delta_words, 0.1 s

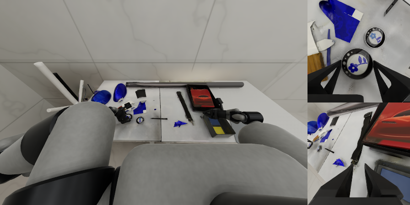R 396 533 402, -51 63 59, 86 36 35, 30. L -222 597 407, 38 88 28, 58 1 -82, 83. Base. Camera 650, 0 72 69, 100 0 0

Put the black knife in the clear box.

R left 11 up 4 away 13 ccw 2 tipright 3 open 1 L tipaway 0 close 10 B500500500
